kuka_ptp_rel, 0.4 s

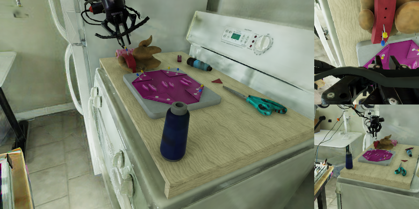R joints 34 15 2 -94 -24 96 148, 541 257 184, 8 -44 -89, 94 -26 21, 20. Camera 217 -372 348, 52 67 -53, 81 -59 5

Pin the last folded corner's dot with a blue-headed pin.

PTP_REL {A1 -0.07, A2 -0.08, A3 0.07, A4 -0.01, A5 0.00, A6 -0.01, A7 -0.03}
GRIP(19.5)
